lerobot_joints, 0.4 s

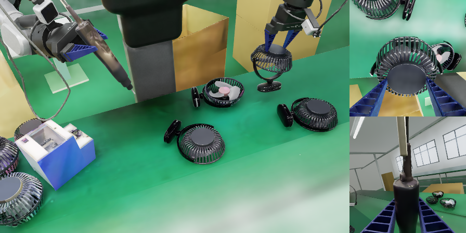R joints 35 -65 -6 -138 -35 -29 -59, 340 -205 410, 77 56 30, 63 -74 -23, 37. L joints -41 114 -53 -120 112 60 66, 233 363 200, -3 -17 -99, 9 -98 16, 74. Camera 933 -214 700, -70 20 -68, 33 94 -6
{"right_j1.pos": 35.0, "right_j2.pos": -64.7, "right_j3.pos": -5.8, "right_j4.pos": -138.1, "right_j5.pos": -34.8, "right_j6.pos": -29.3, "right_j7.pos": -59.2, "right_grip.pos": 36, "left_j1.pos": -40.7, "left_j2.pos": 113.6, "left_j3.pos": -53.5, "left_j4.pos": -120.5, "left_j5.pos": 112.0, "left_j6.pos": 60.0, "left_j7.pos": 65.7, "left_grip.pos": 71}

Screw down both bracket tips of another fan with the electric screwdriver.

{"right_j1.pos": 35.0, "right_j2.pos": -64.7, "right_j3.pos": -5.8, "right_j4.pos": -138.1, "right_j5.pos": -34.8, "right_j6.pos": -29.3, "right_j7.pos": -59.2, "right_grip.pos": 0, "left_j1.pos": -45.8, "left_j2.pos": 110.0, "left_j3.pos": -48.4, "left_j4.pos": -118.2, "left_j5.pos": 120.1, "left_j6.pos": 66.8, "left_j7.pos": 66.3, "left_grip.pos": 32}
